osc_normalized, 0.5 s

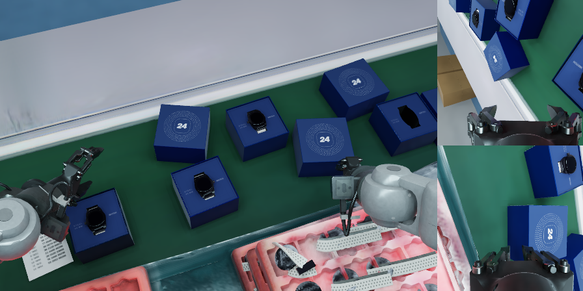R 484 -468 87, 54 -15 -83, 80 -21 56, 24. L 634 52 162, 61 -50 -62, -36 53 -77, 88. Camera 99 -49 1036, 49 -16 -86, -32 -95 0

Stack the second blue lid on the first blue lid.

[0.098, -0.043, -0.213, 0.001, 0.004, -0.001, 0.44, 0.002, -0.003, 0.002, 0.000, 0.000, 0.000, -1.00]
